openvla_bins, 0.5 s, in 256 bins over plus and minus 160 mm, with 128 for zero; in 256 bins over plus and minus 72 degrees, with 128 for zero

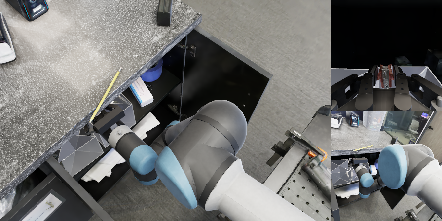R -246 -8 1079, -66 -53 53, 73 -60 32, 27. Camera 1154, 0 -47 -88

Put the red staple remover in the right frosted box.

128 131 135 126 130 127 0
